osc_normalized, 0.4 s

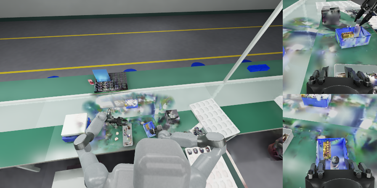R 506 -90 97, 55 24 -80, 41 -91 0, 51. L 569 174 67, 13 -83 -55, -99 -16 0, 44. Camera -41 21 1332, 63 1 -78, 5 -100 2

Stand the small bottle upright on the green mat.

[0.001, 0.005, -0.001, -0.005, 0.004, -0.004, 0.76, 0.000, 0.000, 0.000, 0.000, 0.000, 0.000, 0.01]
